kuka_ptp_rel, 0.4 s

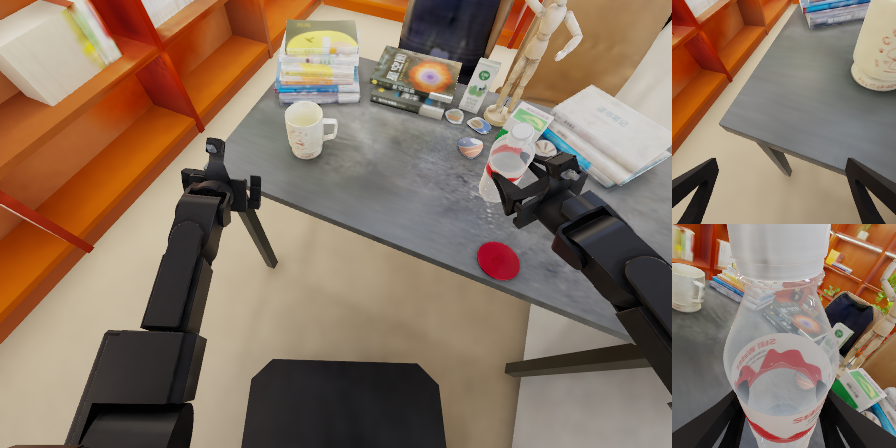R joints 3 37 11 -102 -13 8 8, 554 -259 190, 92 36 -17, 40 -84 37, 52. L joints 6 -8 0 86 1 -1 -35, 606 264 73, 84 6 -54, -1 -99 -13, 99. Torso joints 40. Base. Camera 215 27 584, 49 1 -87, 3 -100 0

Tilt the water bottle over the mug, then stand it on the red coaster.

R: PTP_REL {A1 7.33, A2 1.18, A3 -5.29, A4 -2.39, A5 -11.65, A6 0.30, A7 0.34}
R: GRIP(12.5)
SET_base({forward 0.0, left 0.0, turn_left -0.05})
